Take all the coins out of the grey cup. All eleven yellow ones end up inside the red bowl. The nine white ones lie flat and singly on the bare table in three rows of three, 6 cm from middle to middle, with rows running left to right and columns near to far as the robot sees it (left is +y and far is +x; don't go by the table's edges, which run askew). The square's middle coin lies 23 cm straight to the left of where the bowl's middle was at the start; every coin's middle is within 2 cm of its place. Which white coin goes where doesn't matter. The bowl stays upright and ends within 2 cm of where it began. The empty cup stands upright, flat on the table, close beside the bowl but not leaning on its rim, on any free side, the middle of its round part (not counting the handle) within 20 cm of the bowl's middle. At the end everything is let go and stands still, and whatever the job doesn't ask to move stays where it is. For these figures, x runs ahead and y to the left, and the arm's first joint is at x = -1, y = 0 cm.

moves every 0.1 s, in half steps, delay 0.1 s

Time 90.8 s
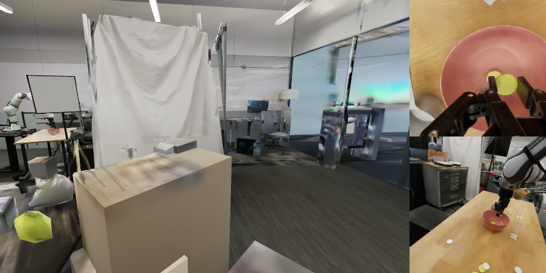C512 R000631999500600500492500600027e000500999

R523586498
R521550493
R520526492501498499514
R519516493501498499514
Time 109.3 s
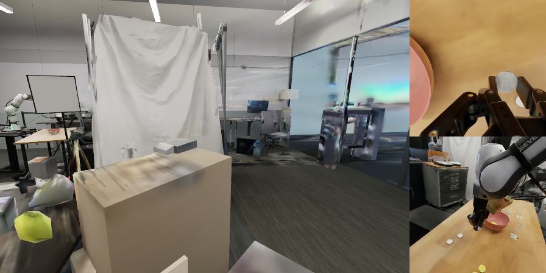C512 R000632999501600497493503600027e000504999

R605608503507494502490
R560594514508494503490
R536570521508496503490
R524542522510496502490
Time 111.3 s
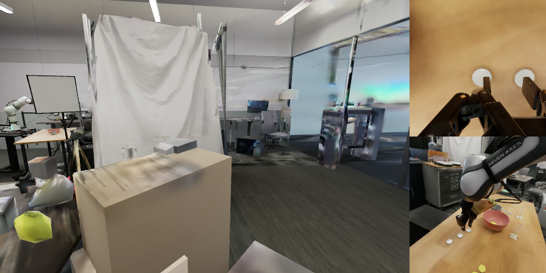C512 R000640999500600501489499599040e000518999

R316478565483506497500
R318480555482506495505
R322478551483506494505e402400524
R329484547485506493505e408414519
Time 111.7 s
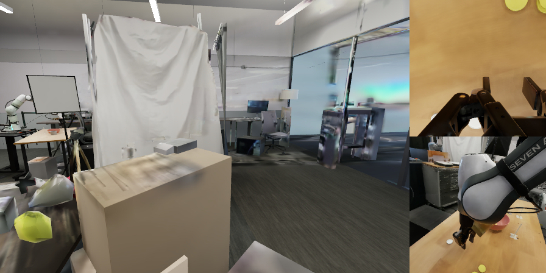C512 R000639999498600496489504599043e000506999

R336492545486504494500
R375516528490504493500
R413536511493504493500
R454534492496504493500
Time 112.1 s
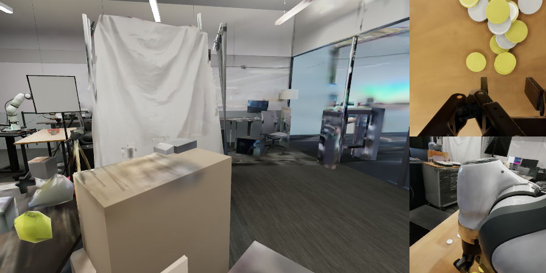C512 R000642999498600491489509599046e000500999

R478526482496504493500
R490516484496504493500
R493512487497504494500
R493510490497504494500
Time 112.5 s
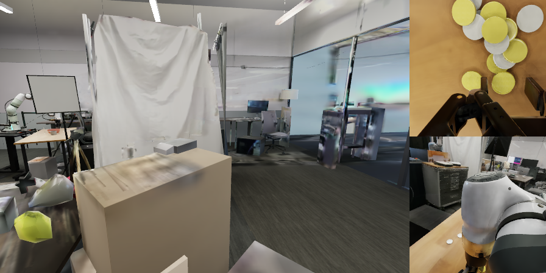C512 R000646999499599490490510599046e000501999

R495510491497504494500
R495510491497504494500
R494510494497502494500
R496508496497502494500
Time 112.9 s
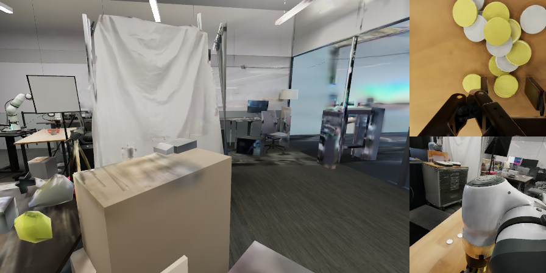C512 R000648999499599490490510599046e000502999

R496504496497502494500
R497500497497502494500
R497500497497502494500
R497500497497502494500
R497500497497502494500
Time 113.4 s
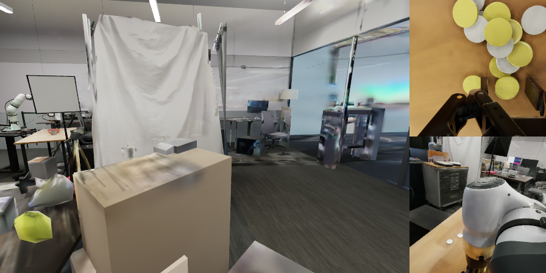C512 R000649999499599489490510599046e000502999

R494500497499502496500
R493500496
R492500497
R490500496
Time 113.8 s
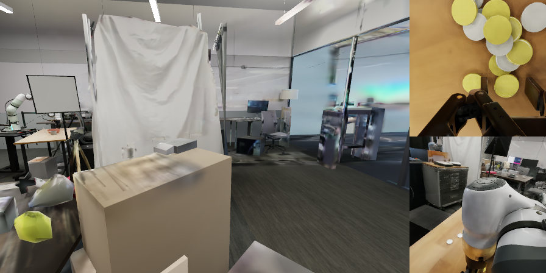C512 R000649999500599489490511599046e000502999

R490500496
R490500496
R492500494
R493500496
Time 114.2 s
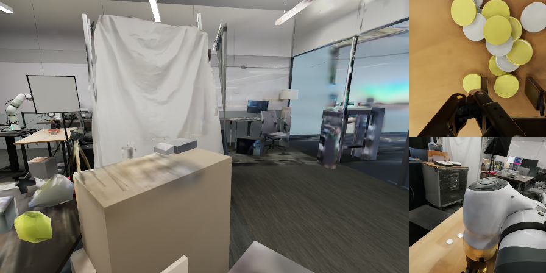C512 R000649999501599489491511599046e000502999

R493500496
R493500496
R493500496
R493500496
R494500497
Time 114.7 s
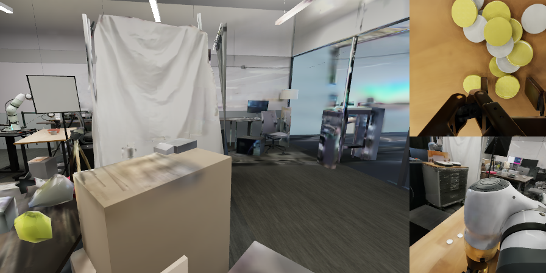C512 R000649999502599489491511599046e000502999

R496500498
hold
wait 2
R497500500499500501460
R497498500499500501460
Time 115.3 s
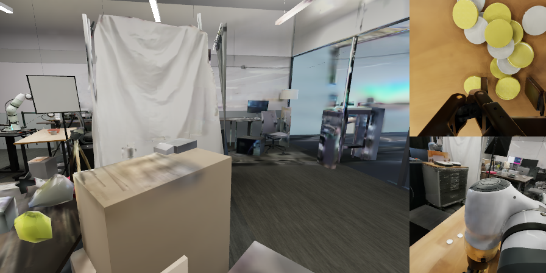C512 R000649999501599489491511599045e000501999

R499498499500500500460
R503496494499502499466
R507466493499502499474
R507442493499502499474
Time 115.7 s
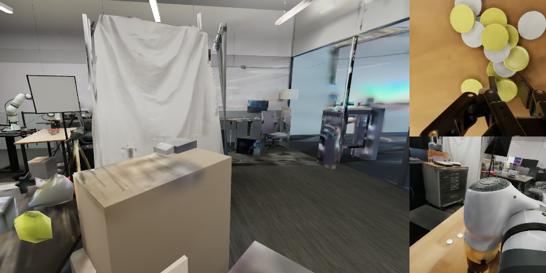C512 R000648999500599489490511599027e000501999

R509416461506502497474
R512398434511502497490
R508396398517500498490
R506402378520498498490
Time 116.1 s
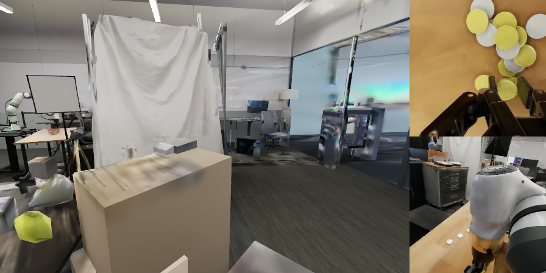C512 R000641999500599489492510599027e000496999

R503416390521498499490
R502430415520498498490
R504450460517498495490
R506466494514496495490
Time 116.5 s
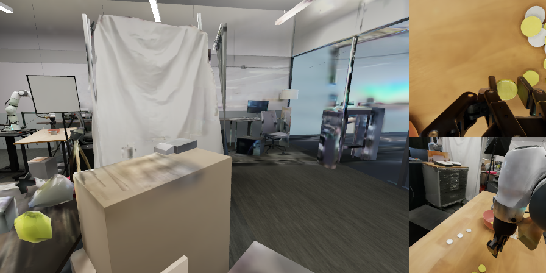C512 R000632999498600495493505600027e000487999

R510478516511496495490
R516484520510498493490
R522484518510498493490
R524484513510498493490
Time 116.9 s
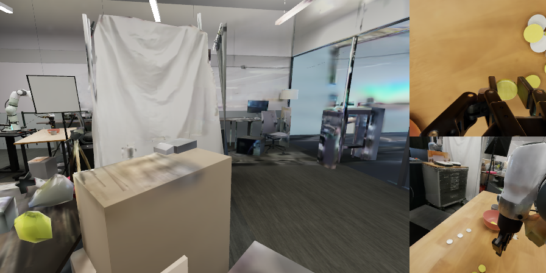C512 R000630999497600497492503600027e000485999

R521484510507498493490
R515488505
R508492503
R504498502
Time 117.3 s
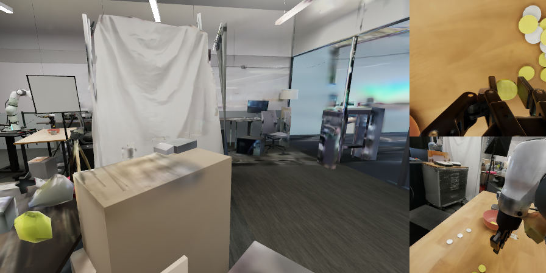C512 R000628999500600500491500600027e000485999

hold
hold
hold
R519498476499506501490
R535496453499512501490
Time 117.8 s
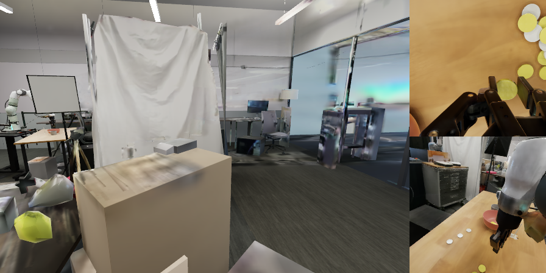C512 R000628999501600500491500600027e000484999

R566490415499522501490
R586486388500530503490
R601486371498532504490
R607490368497534506490
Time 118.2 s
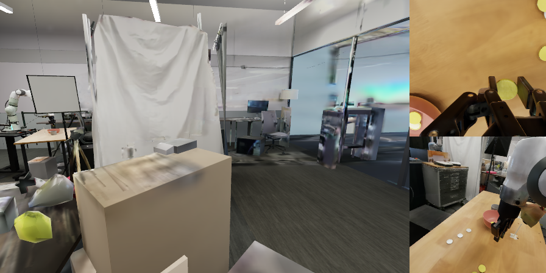C512 R000625999502600501502499600027e000485999

R609494371497534506490
R611498375497534506490
R612500377497534506490
R613502376497534506490
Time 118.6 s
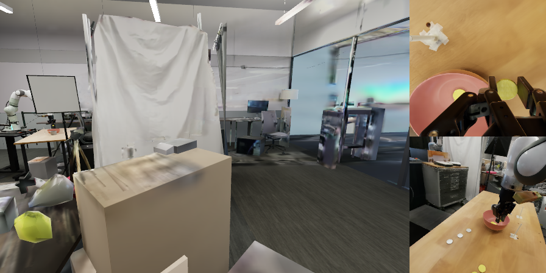C512 R000621999502600502521498598027e000488999

R602534392497530506490
R589568407496526507490
R561610445496516507490
R539638474496510507490
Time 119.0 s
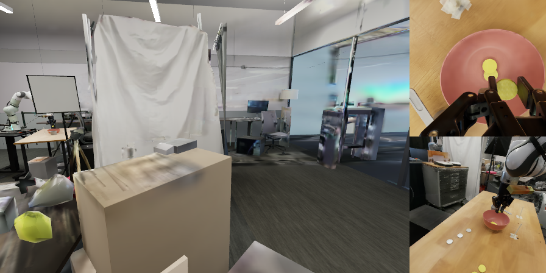C512 R000623999502600502535498594027e000496999

R524634494496504504490
R521618502
R518576502
R518542499
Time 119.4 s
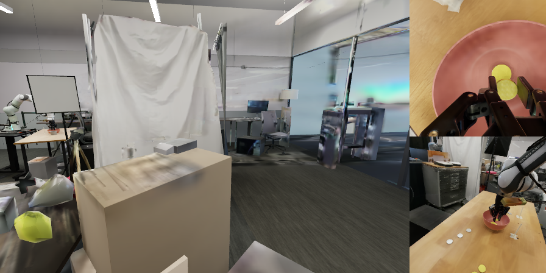C512 R000640999500600501537500593027e000506999

R517516498499500501514
R514506498500500500514
R510506499499500501514
R504508499500500503507
